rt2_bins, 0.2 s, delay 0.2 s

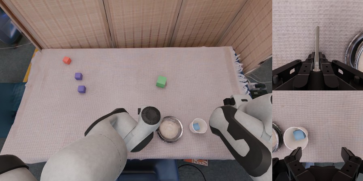R 381 -466 155, 2 -3 -100, 1 -100 3, 85. L 368 -117 21, -1 0 -100, 0 -100 0, 9. Camera 245 -70 858, 39 1 -92, 3 -100 0

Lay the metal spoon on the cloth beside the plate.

0 128 128 128 128 128 128 0 128 128 128 128 128 128 255
